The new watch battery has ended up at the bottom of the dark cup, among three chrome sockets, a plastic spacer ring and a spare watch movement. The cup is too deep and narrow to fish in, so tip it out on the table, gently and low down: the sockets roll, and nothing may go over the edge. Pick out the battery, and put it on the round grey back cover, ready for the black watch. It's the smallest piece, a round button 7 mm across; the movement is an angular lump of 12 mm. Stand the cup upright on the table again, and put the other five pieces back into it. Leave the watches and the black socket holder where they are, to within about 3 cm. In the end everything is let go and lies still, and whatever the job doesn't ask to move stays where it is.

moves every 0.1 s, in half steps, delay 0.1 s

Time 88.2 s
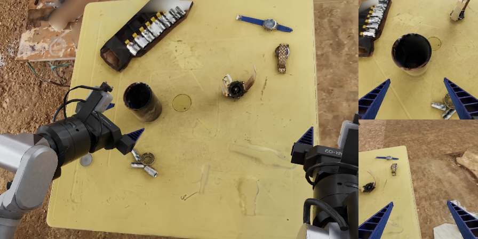C567 R539673298519557580597501476104e503639183 L424694321541574553576504435103e375636223

L495488478487504512460
L491476457473506523460
L497460455474508525460e468498558
L498460453474508525460e459494571
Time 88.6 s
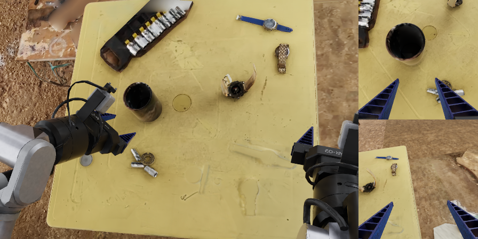C567 R539673298519557580597501476104e503639183 L422692314533585541574503433063e373635229

L498460446474510525460
L502458445474508525473
L492460433472512532489e394328756
L487456424471512534500e471326733
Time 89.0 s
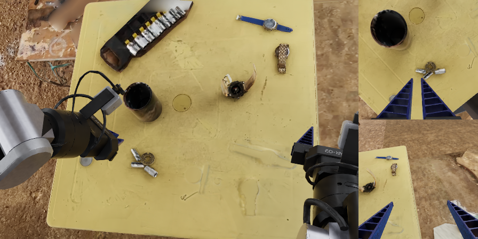C567 R539673298519557580597501476104e503639183 L423684303521595521571500429016e357623257

L482452426471510536500e528346688
L495450437476512530500
L502472466488508514500
L502492499
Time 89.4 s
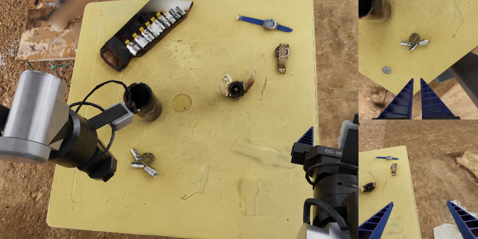C567 R539673298519557580597501476104e503639183 L422675287501600500566500425015e359597291

hold
hold
hold
L503500497e502500501
L507500489495500497500e502500501
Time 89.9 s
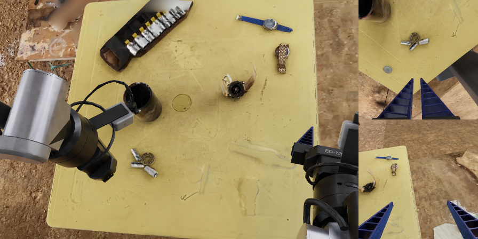C567 R539673298519557580597501476104e503639183 L422675287500600500566500424015e360595293

L514500477490502495500e502502499
L522502468485500492500e502502499
L528502456480500489500e502502501
L534498448477500486500e502502501
